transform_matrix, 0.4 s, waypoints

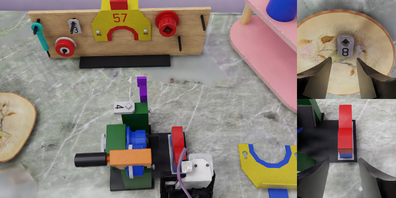R 186 -76 72, 93 5 -35, 5 -100 -1, 53. L 327 431 38, -12 24 -96, 89 45 0, 47. Camera 5 -10 706, 51 1 -86, 1 -100 -1
right matrix: 0.353 0.048 0.934 0.186 0.008 -0.999 0.048 -0.076 0.936 -0.009 -0.353 0.072; gripper: 0.053
left matrix: -0.430 0.895 -0.121 0.327 0.863 0.447 0.237 0.431 0.266 -0.002 -0.964 0.038; gripper: 0.047

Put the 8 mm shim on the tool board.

right matrix: 0.354 0.048 0.934 0.186 0.010 -0.999 0.047 -0.076 0.935 -0.007 -0.354 0.072; gripper: 0.054
left matrix: -0.410 0.908 -0.086 0.330 0.873 0.418 0.251 0.436 0.264 0.028 -0.964 0.027; gripper: 0.046
